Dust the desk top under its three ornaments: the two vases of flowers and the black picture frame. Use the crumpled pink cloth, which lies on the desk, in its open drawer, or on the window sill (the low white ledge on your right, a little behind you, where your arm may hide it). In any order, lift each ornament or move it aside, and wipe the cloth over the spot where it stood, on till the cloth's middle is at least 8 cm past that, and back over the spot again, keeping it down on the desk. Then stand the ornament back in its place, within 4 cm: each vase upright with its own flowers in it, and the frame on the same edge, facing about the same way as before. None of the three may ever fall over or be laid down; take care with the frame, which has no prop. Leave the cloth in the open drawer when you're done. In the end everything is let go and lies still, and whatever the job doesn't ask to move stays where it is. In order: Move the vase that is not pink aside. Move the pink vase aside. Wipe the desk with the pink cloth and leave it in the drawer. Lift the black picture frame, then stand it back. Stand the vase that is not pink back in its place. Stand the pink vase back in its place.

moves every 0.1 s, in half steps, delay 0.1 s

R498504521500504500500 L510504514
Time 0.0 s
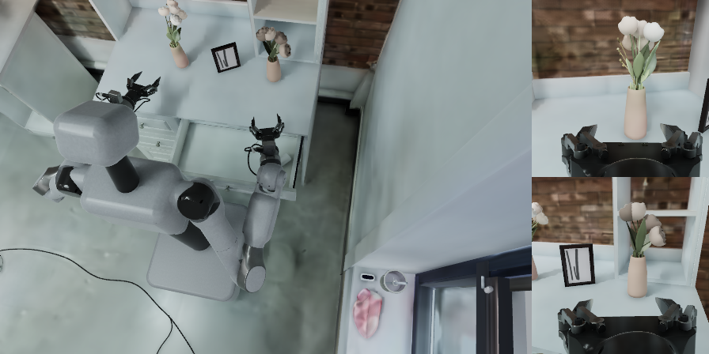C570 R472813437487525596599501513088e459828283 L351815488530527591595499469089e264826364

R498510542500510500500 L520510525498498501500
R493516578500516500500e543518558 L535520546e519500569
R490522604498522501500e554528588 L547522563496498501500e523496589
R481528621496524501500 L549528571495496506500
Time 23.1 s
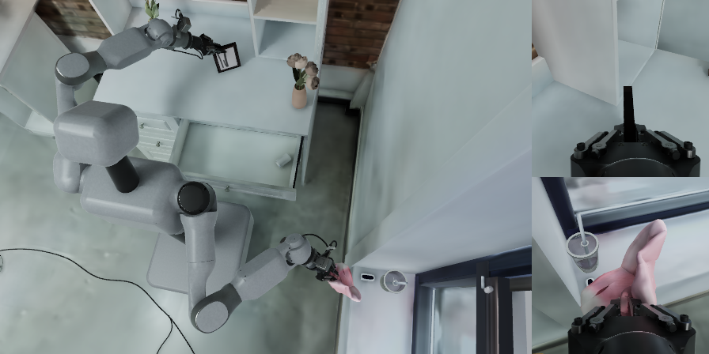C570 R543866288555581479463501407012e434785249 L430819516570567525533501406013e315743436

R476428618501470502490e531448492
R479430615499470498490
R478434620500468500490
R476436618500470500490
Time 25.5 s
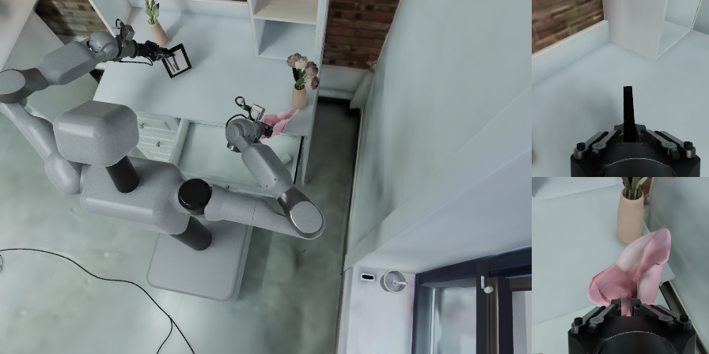C570 R473823432524583551589502455011e511764323 L367815511560568542557501418013e267738411

R416530593500494500490 L373488508501474497490e429528432
R418532594500494500490e483486656 L374486514501472497490
R435540600501500497490e470476647 L378484517504474499490
R453538611505502494490 L378488519504476499490
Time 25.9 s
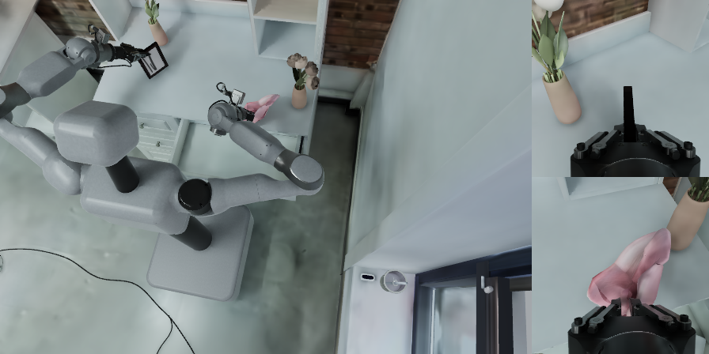C570 R457829449522583552591503458011e511764353 L344814513552568552571501429013e256742400

R486548615505512496490 L395488518502480499490
R511552618507520496490 L411488517502482499490
R544550614508522493490e457486578 L436484516501486497490
R562546611509522495490e459478565 L452488513501490497490
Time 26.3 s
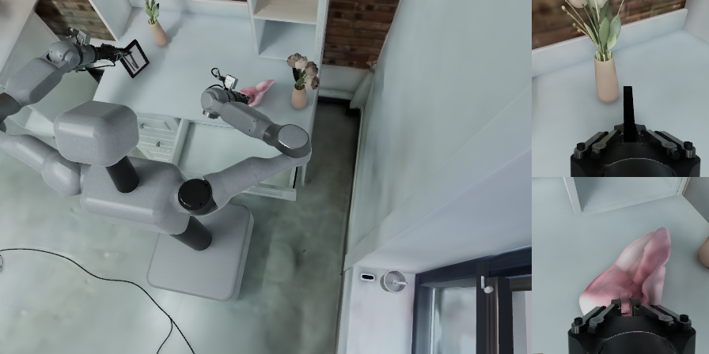C570 R454840476529579554587502450011e502764377 L322815516543568559580501441013e250746392

R593528603505516494490 L478486509
R602522594499506498490 L493488504
R612516576 L501488504e506478500
R610514564 L501488502e506474500
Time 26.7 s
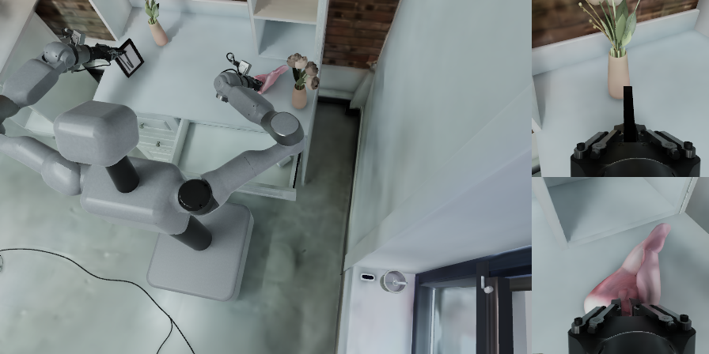C570 R471843497532577555584503446011e498762384 L319814517543567561582500442013e249746390

R587512544 L501492502
R566512530 L503494501
R531510511
R514510498
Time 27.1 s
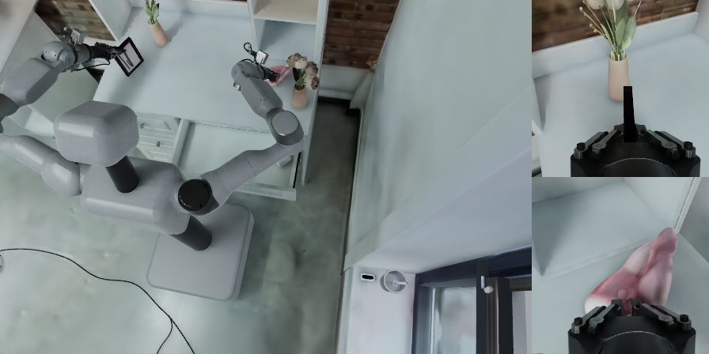C570 R484844504534577555583503445011e497763384 L319813517542567561582501442013e249744390

R505510494
R503510495
R503510495
R503508495
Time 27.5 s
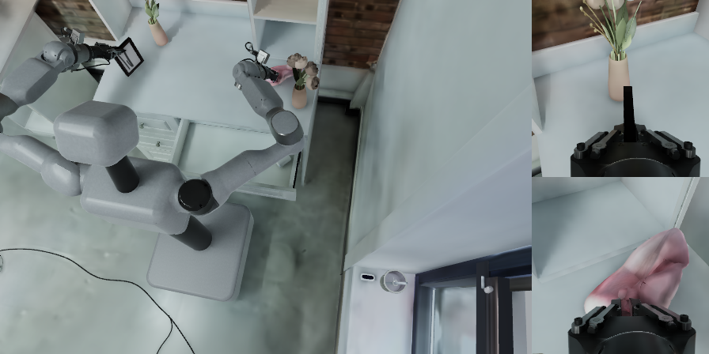C570 R484844504534577555583503445011e497763385 L319813517542567561582501442013e249744390

R503508495
R503508495
R503508495
R483508493
R464508490
R421508487
R390510484
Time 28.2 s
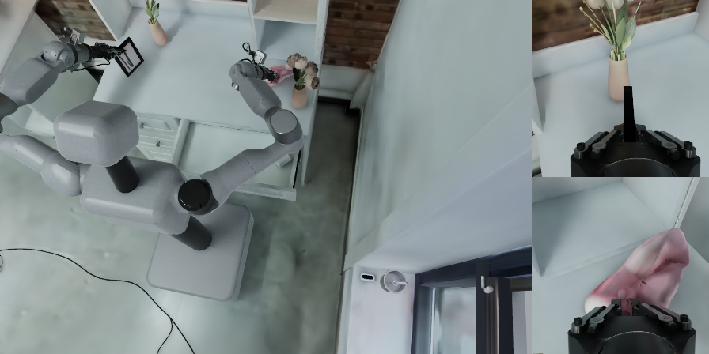C570 R480844504535576554583502444011e496763386 L319813517542567561582501442013e249744390

R371510483
R375508480
R377508482e451486551
R381508482e445480553
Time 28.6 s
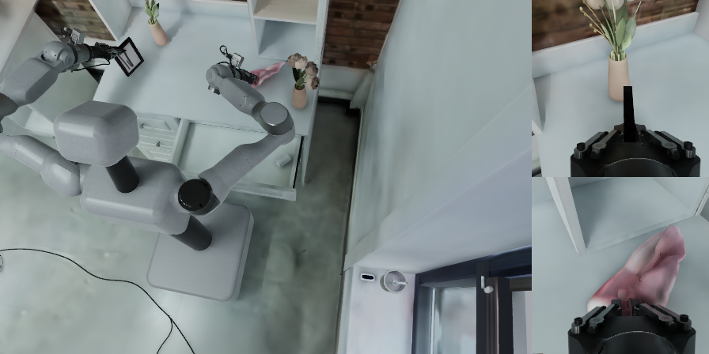C570 R454844501535577554583503444011e487763396 L319813517542567561582501442013e249744390

R409506484
R438506488
R490506495
R525506499e508478491
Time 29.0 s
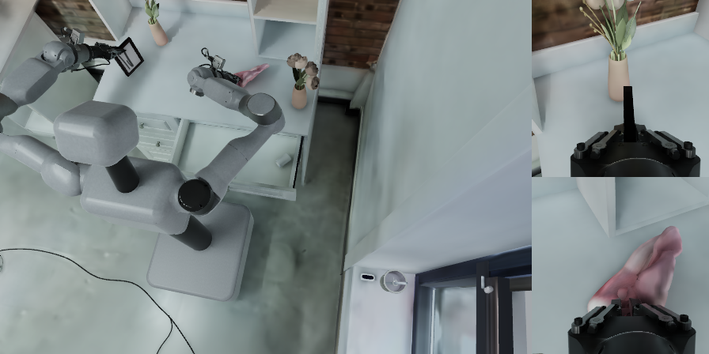C570 R441844500534577554584502445011e482760401 L319813517542567561582501442013e249744390

R573506505e528474475
R607504507
R624504508
R623504510
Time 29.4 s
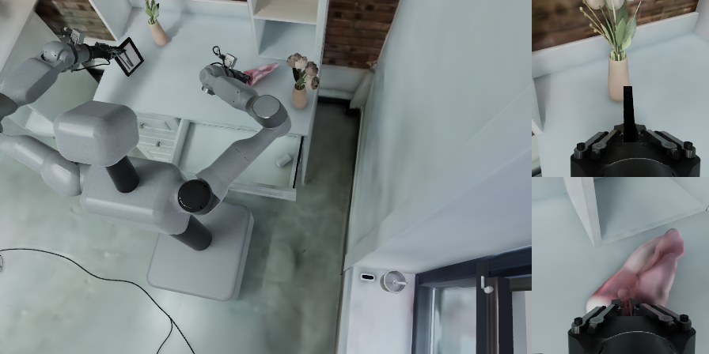C570 R455844502533577555584503446011e486757396 L319813517542567561582501442013e249744390

R619504511
R616504510
R590504506
R568504502
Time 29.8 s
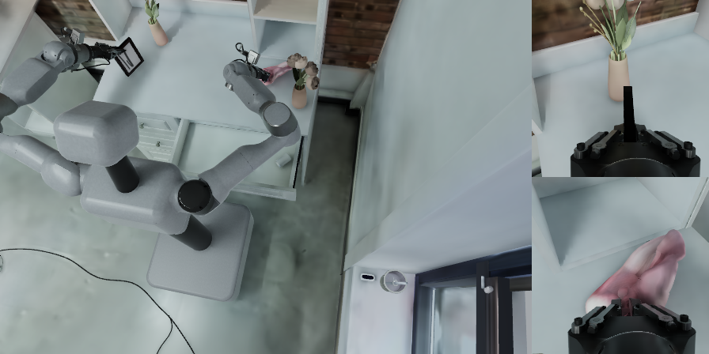C570 R476844505533577555584503445011e493757389 L319813517542567561582501442013e249744390

R514504504
R480504502499498498490
R428504510500492500490
R395506514500488500490
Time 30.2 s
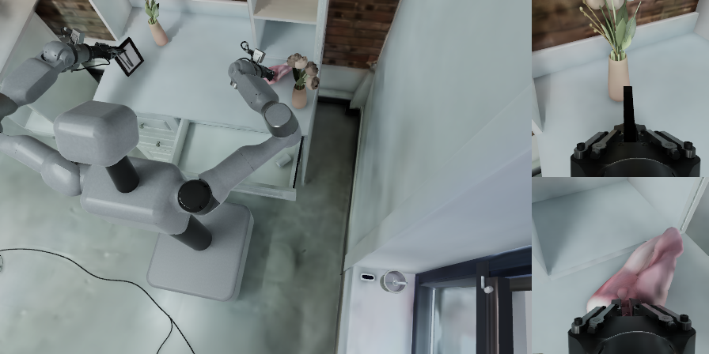C570 R477844507534576555584502446011e492757391 L319813517542567561582501442013e249744390

R376506518498484501490
R375506516498484501490
R378506517499486503490
R379506516499486503491
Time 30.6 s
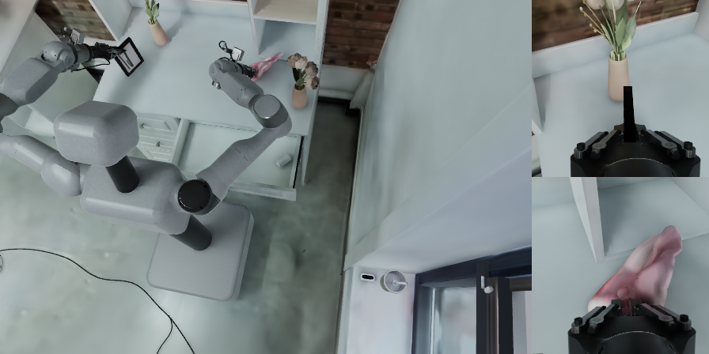C570 R451844511527576558590502456010e483757399 L319813517542567561582501442013e249744390

R381506514498488501491
R381506514498488501491
R377506509499478503491
R379506502498472501491
